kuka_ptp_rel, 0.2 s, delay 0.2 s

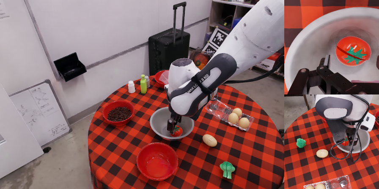R joints 2 51 -2 -101 1 153 -15, 644 7 49, 1 0 -100, -26 97 0, 74. Camera 292 494 718, 59 -51 -62, -68 -73 -5

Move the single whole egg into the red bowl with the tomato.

PTP_REL {A1 0.10, A2 -4.15, A3 -0.79, A4 -4.57, A5 0.59, A6 0.34, A7 1.36}
GRIP(67.5)
